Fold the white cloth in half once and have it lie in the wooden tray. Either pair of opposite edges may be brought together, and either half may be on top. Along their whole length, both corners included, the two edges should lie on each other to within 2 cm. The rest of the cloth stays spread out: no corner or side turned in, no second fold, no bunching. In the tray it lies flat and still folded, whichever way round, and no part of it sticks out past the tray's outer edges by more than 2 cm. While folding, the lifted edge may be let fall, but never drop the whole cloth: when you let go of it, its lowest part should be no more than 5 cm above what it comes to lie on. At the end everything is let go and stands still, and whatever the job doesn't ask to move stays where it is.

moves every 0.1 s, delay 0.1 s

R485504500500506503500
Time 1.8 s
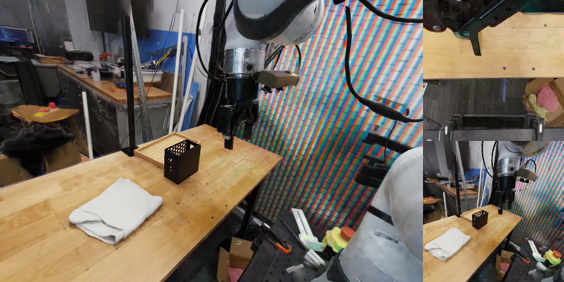C526 R524556356512599490435500424089e602459285

R470508500500512506500
R467509499499513507500
R460512499499516508500
R456513500499518508500
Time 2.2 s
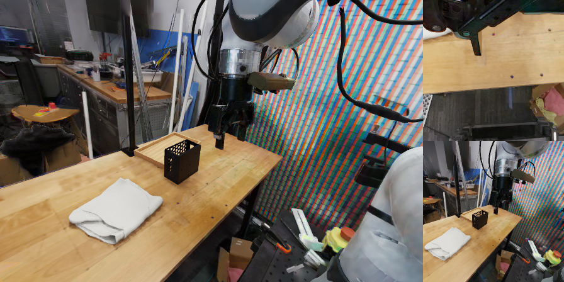C526 R518558356506599489429496430089e601459286

R461510501499516507500
R458511500499517507500
R455511501499519509500
R459508501499517508500
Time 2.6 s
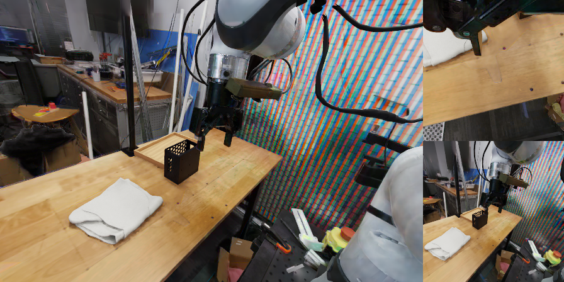C526 R507562355496599489419490442089e596458290

R457509501499517508500
R455510501498518508500
R460508501498516507500
R457510501498517508500
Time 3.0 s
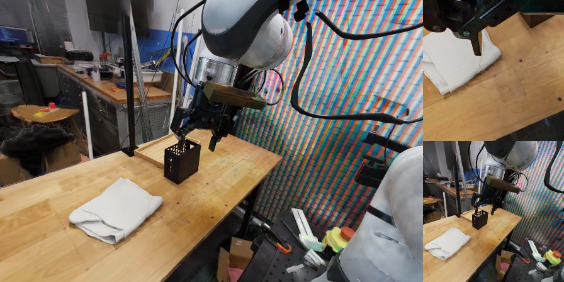C526 R495565355485598489412482456089e592457293

R453510502499519509500
R458508502499517508500
R457509501498517508500
R459509502498517507500
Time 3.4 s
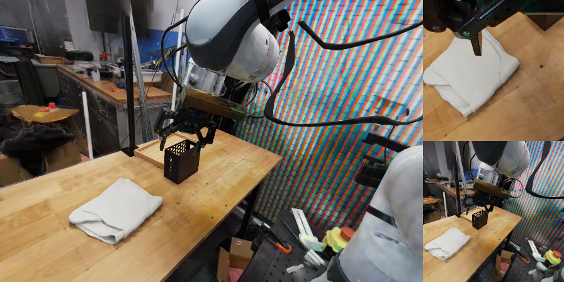C526 R484568355476597492408474471089e587456296

R459508502498516507500
R469506502499512505500
R472505502499510505500
R475503502499509505500
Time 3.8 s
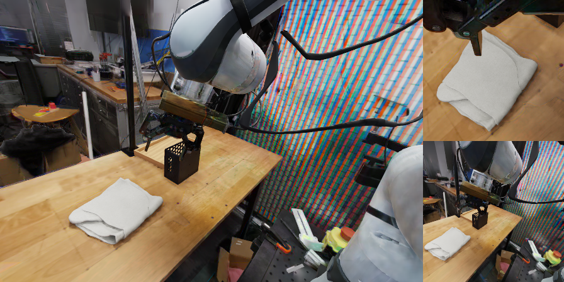C526 R475570355469595495406469484089e582456299

R476502502499509505500
R478502502498508504500
R480502502498507503500
R482502502499506503500
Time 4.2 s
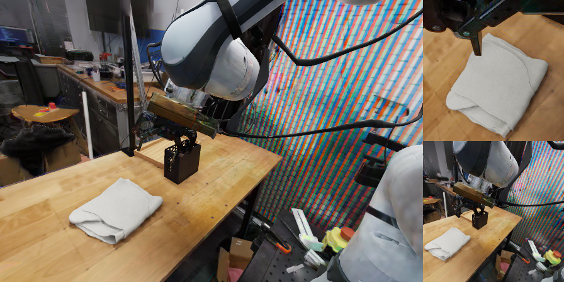C526 R470571356465594497407465490089e579456301

R482501502499506503500
R482501501499506503500
R483501501499506503500
R486500501499504503500
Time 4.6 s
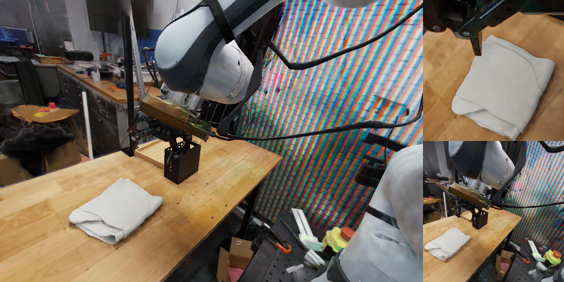C526 R467572356463593499407463495089e577456302

R490500501499503502500
R492499501
R493498501
R493498501
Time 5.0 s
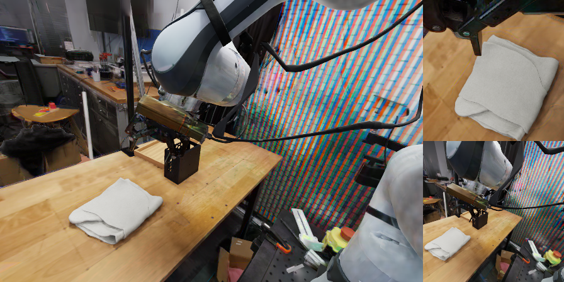C526 R465573356462593499407462497089e576457303

R493498501
R494499501
R496500501
R498500501
hold
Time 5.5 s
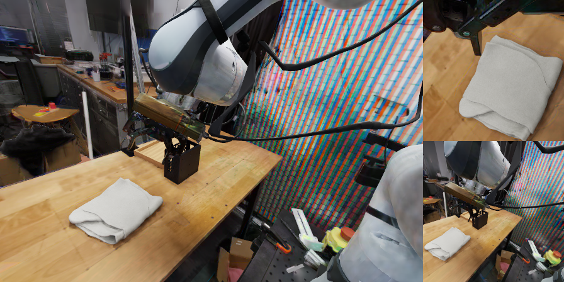C526 R464572356461592499408461498089e576457303

hold
hold
hold
R500515499500505500488
R499530497500510500488
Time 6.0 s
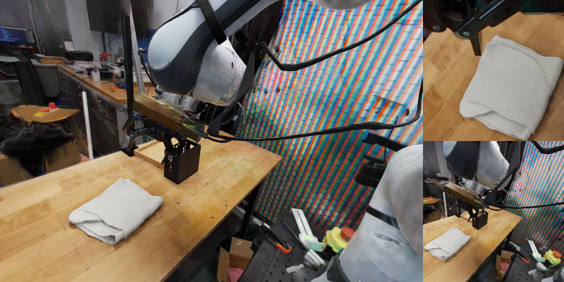C526 R463572356461592499408461499088e575457304

R500538496500512500490
R501548494500514499488
R501550494500516499489
R501546494500515499491
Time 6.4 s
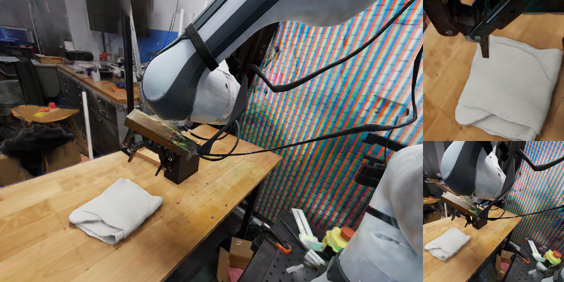C526 R462582355461592504409461510070e569458307

R501547494500515499488
R500547494501515499488
R500544494501514499489
R501546495501513499490
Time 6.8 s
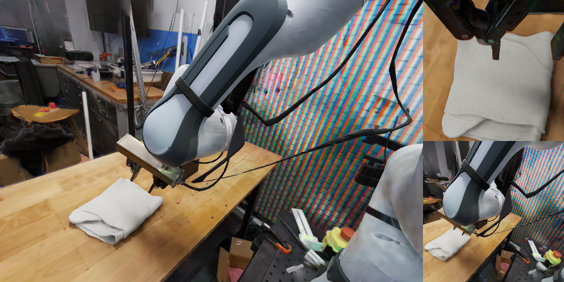C526 R461594354462592509411461524055e561461312

R501544495500512500492
R501541497501510500492
R502530498501506500500
R501525500501503499500
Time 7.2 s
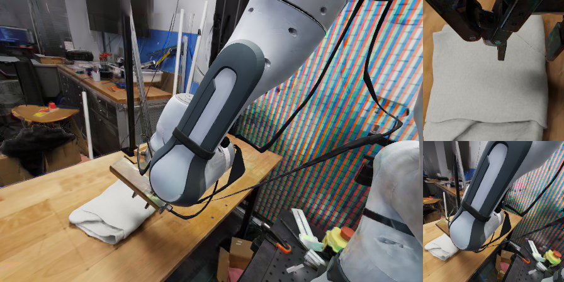C526 R461608352464592515416461537045e550466315

R500519502
R499517504
R499515503
R499514503
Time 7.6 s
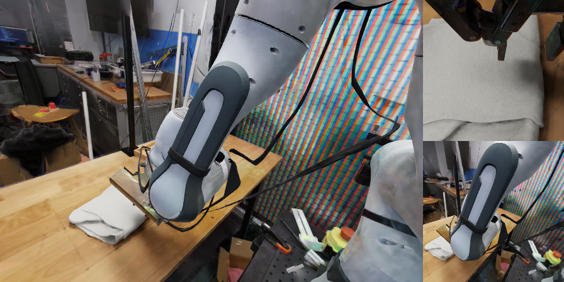C526 R461614352465592516416462539045e544469316

R500512502
R499511502
R499510501
R499510501
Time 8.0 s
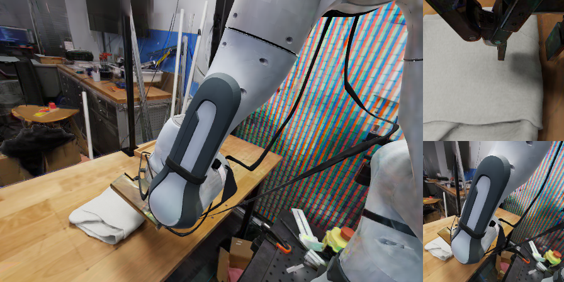C526 R461618352465592516416462539045e541471317

R499507501
R500505500
R500502500
hold
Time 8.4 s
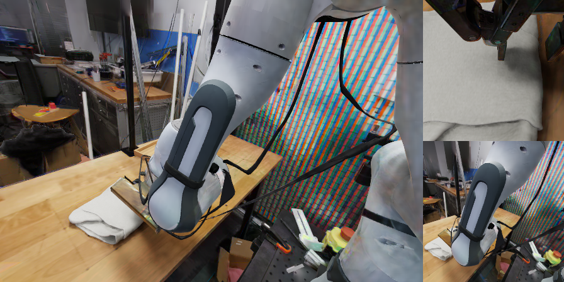C526 R461620352465592516416462539045e539473318

hold
hold
R499502501
R498505502
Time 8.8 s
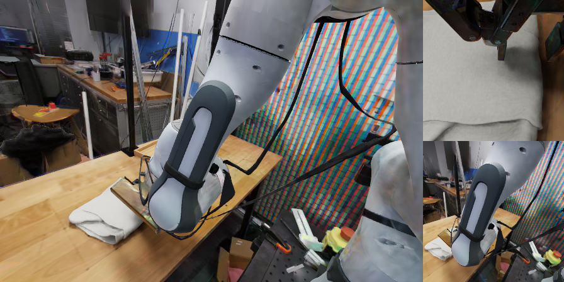C526 R461620352465592516416462539045e539473318

R498507501
R499509501
R499510500
R499510500
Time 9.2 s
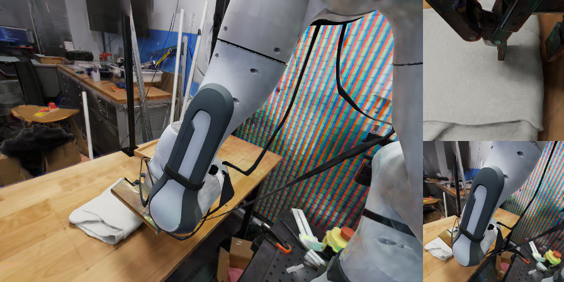C526 R461621353465592516416462539045e538474319

R499510500
R499510500
R499510500
R499510500
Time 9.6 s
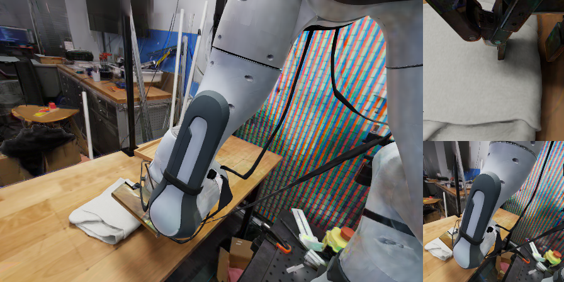C526 R461624353465592516416461538045e536476320

R500512500
R501514500
R502517499
R500500500500500500500
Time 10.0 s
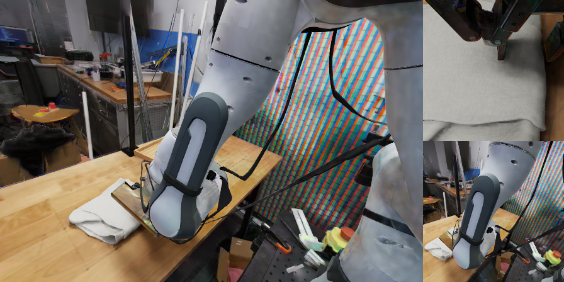C526 R460624353464592517417460538045e536476320

hold
hold
hold
R498502501500500500485
R496504502500500500485
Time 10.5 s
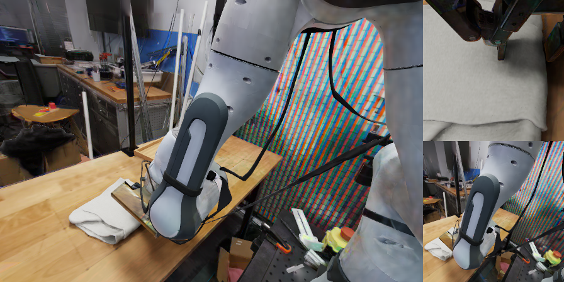C526 R460624353463592517417460538044e536476320

R494505502500500500487
R494507503500500499476
R494508503500500499480
R495507503500500499472
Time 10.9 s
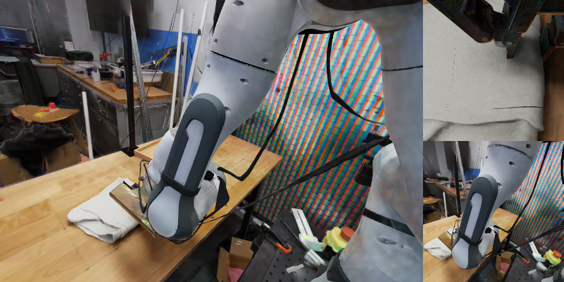C526 R458624354463591517417459538023e535477321

R497508502500500499482
R499507501500500499490
R500506501500500499490
R501506501500500499490
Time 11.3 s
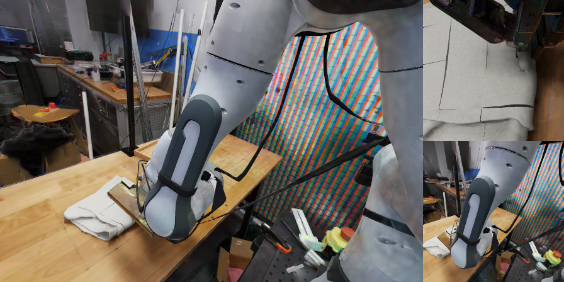C526 R457624354463591517417459538010e534477321

R501506500
R501506500
R501506500
R501506500
R502506500
R502506500
R496485503
R490465505
R485446508
R482428508
R483417506
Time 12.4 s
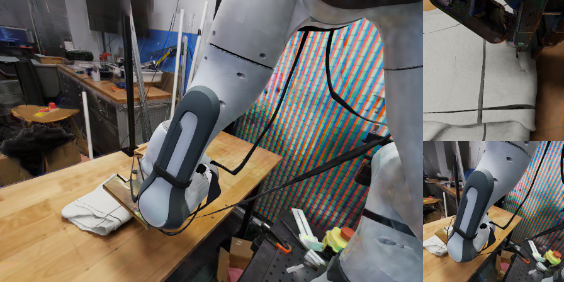C526 R453619357463591518417459538010e537475319

R486413503
R492414501
R497416500498502499491
R503417501498503499491
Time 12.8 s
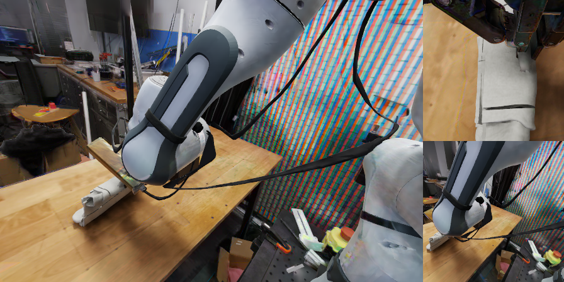C526 R447597360463591518417459538010e548466312

R506416502498503499491
R508415502497503499491
R509414502497504499491
R508414502498504499491
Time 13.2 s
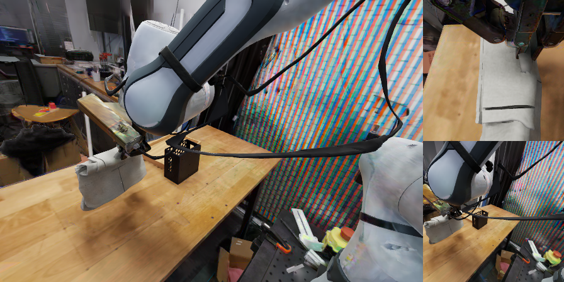C526 R446574363464591519418460540010e561460309

R508415502498504499491
R512423507498503499491
R515430512498503499491
R523448522
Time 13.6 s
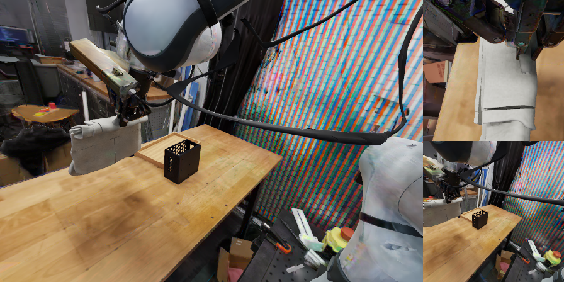C526 R446551366465592519419460544010e572458309

R529463528
R528477526
R530487528
R531492527
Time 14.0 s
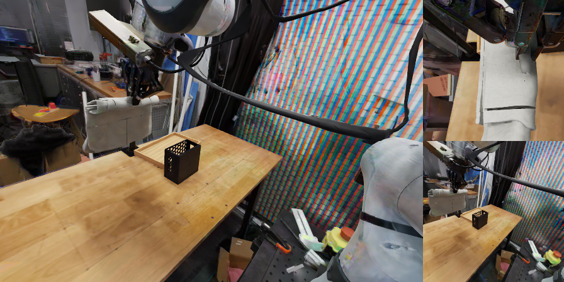C526 R452541375466592520421460547010e578457309

R533495529
R526495519498497500491
R527496518498497500491
R528496518497497500491
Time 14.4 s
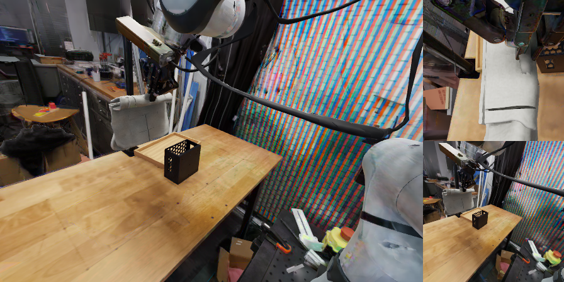C526 R460540387468592522421461547010e579457310

R532496522497497501491
R526496515497497501491
R527495516497497501491
R527495517497496501491
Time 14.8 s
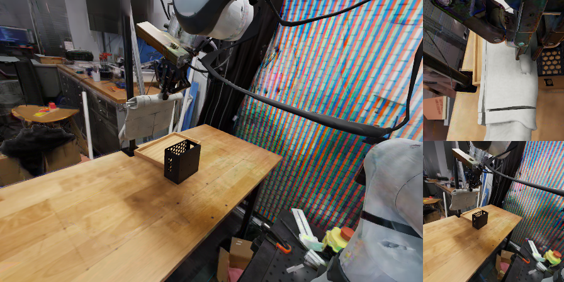C526 R467541396468592522421461547010e581457311

R530496521497496501491
R525495515497497502491
R525495517497497502491
R524495519497497502491
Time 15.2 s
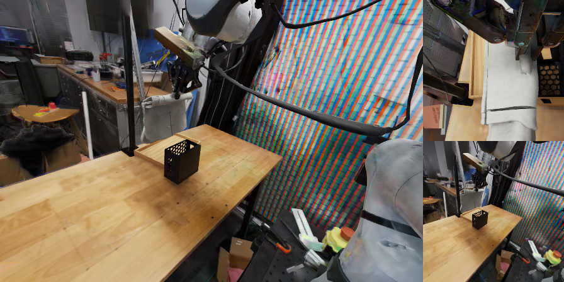C526 R475541405468592522420461547010e582457312

R527495524497497502491
R521494518497497501491
R521495521497497501491
R520496523498497501491
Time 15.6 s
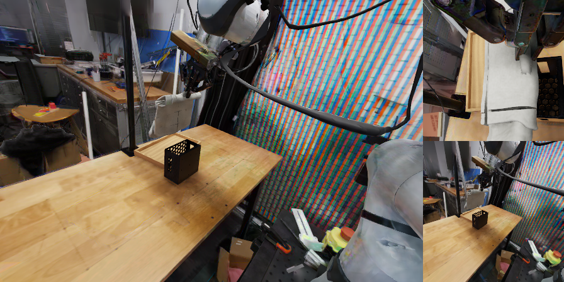C526 R483541413468592522421461547010e583457313

R523498529498497501491
R518498523498497500491
R519498524498497500491
R519498526498497500491
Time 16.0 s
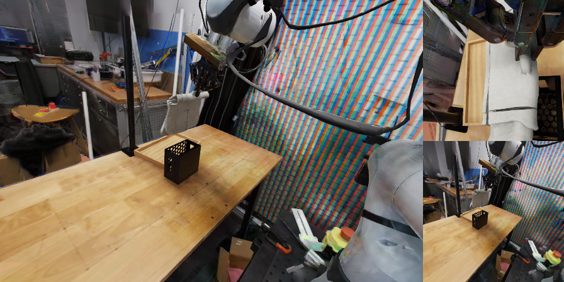C526 R490541421468592522421461547010e582457314

R522498531498497501491
R517498524498497501491
R518498526498497501491
R518498527498497501491
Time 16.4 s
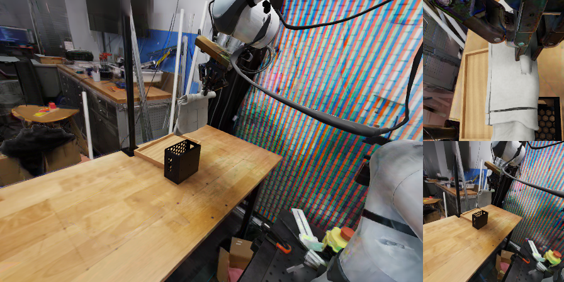C526 R498541430468592522421461547010e579458316

R519497530498497501491
R516497525498497501491
R514497522498497501491
R510497519498497501491
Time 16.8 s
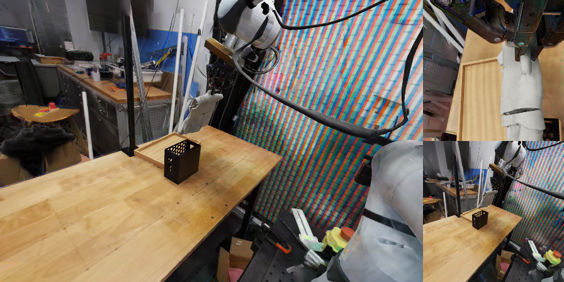C526 R504541439468592521421461547010e576459319

R508497516498497501491
R507497515499497501491
R506497512499497501491
R504496509499497501491
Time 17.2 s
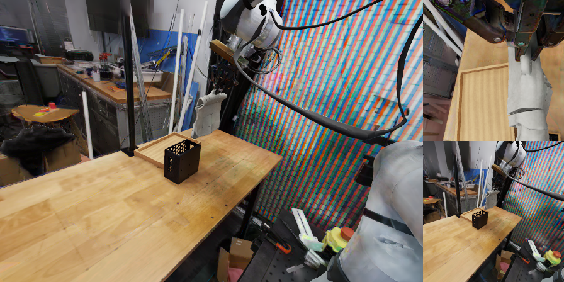C526 R508542444468592521420462547010e572460321

R503496507498497502491
R502495506498497502491
R502495506498497502491
R503495506498498502491
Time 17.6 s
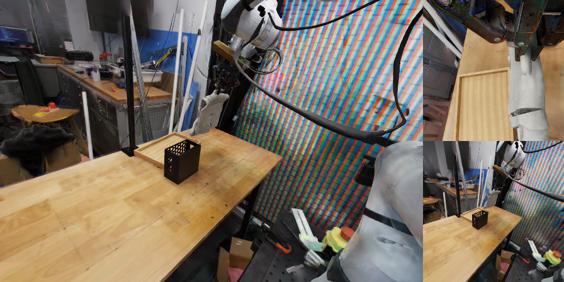C526 R510542447468593521420462547010e571461323

R501495503499498502491
R499495501499497502491
R497495498499497502491
R496495498498497502491
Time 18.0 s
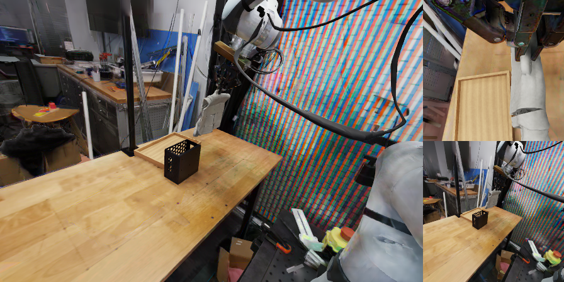C526 R512542449469593521420463547010e570461324

R497495497498497502491
R497495497498498502491
R498495498
R499497499
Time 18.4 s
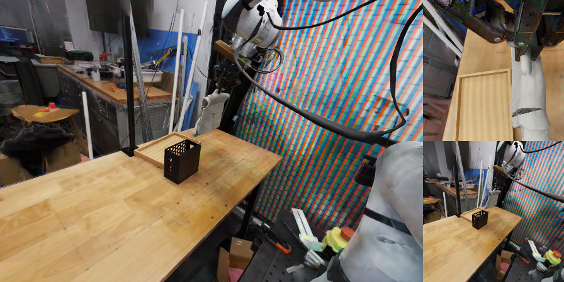C526 R511542449468593519420462546010e569461324

hold
hold
hold
hold
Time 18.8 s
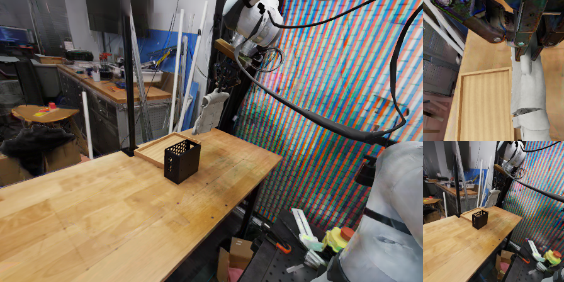C526 R511541448467592519420462546010e569461324

hold
hold
hold
hold
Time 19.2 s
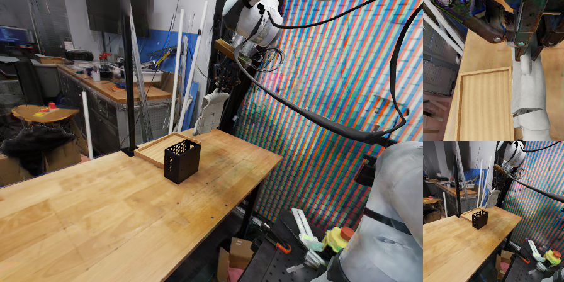C526 R511541448467593519420462546010e569461324

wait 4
R504506513
R508512526
R509513528
R506525525
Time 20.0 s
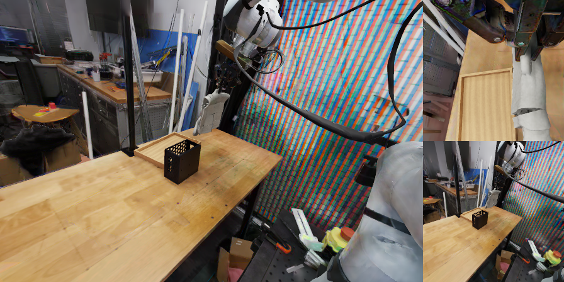C526 R512542451466592519420461546010e568462326

R500536519
R496532511
R494536509
R493538509
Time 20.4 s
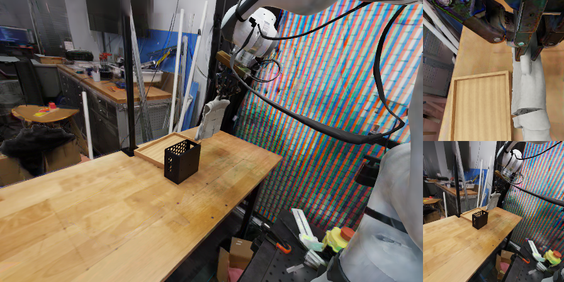C526 R513551455467593517420463547010e562466330

R494532508
R496538507
R496542505
R497536504
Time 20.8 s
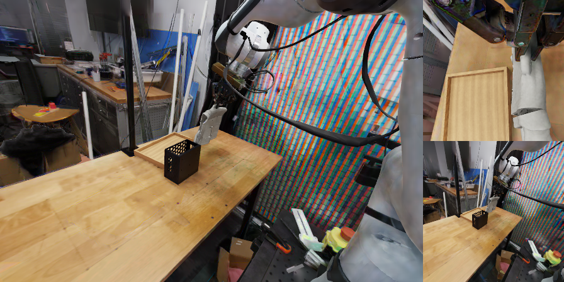C526 R512562457467593517420463547010e557469334

R496539504
R494540505
R485530510
R477521514
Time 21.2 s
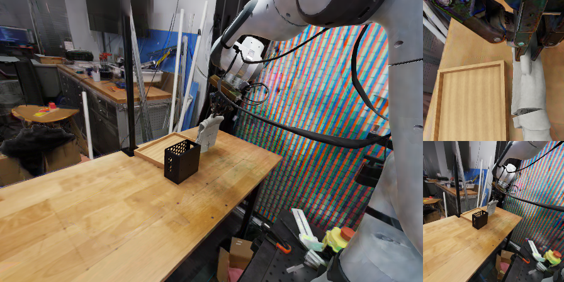C526 R510573458467593517420463547010e553473337

R470509519503500501491
R465502524503500501491
R464500526
R465501526
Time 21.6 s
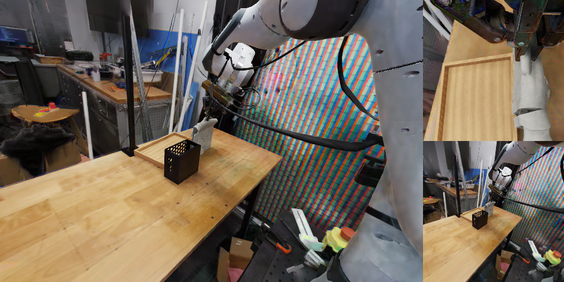C526 R502577461466593517419462545010e549477341

R464504525
R464505525
R464511523
R463515521
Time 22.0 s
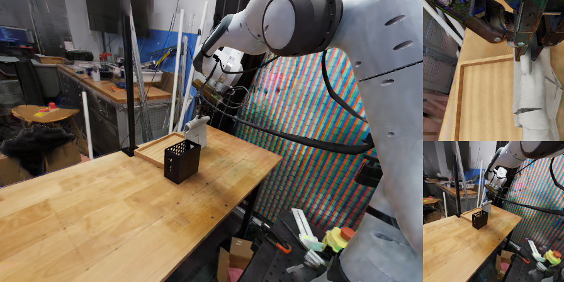C526 R492578467466592518419462544010e544484345

R461519516
R459520512
R457517507
R455514504
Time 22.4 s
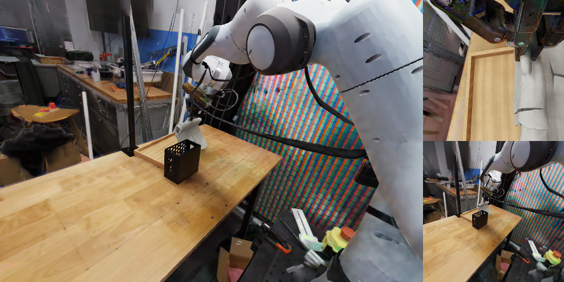C526 R482584470467593518419462544010e540491349

R455512502
R454511500
R454509501
R454508503
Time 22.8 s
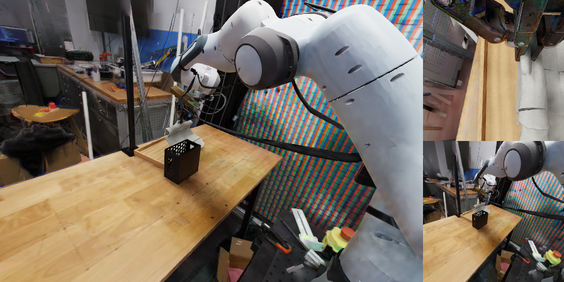C526 R469589469466592518419462545010e535499351

R454506507
R454505511
R454504514
R454503516
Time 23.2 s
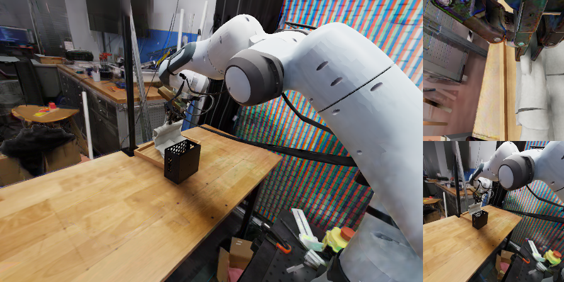C526 R456591469465592517419461545010e532507353

R476503511
R498502505
R518502497
R528497492
